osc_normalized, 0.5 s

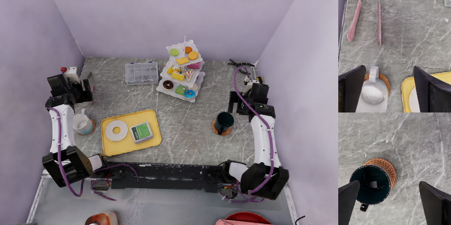R 293 -345 172, 64 -3 -77, -5 -100 0, 90. L 321 410 195, 76 8 -65, 14 -99 4, 71. Camera -161 -13 972, 46 1 -89, 4 -100 1

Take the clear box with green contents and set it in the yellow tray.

[0.000, 0.000, 0.000, 0.000, 0.000, 0.000, -1.00, 0.002, 0.001, -0.006, 0.000, -0.010, -0.005, -0.57]
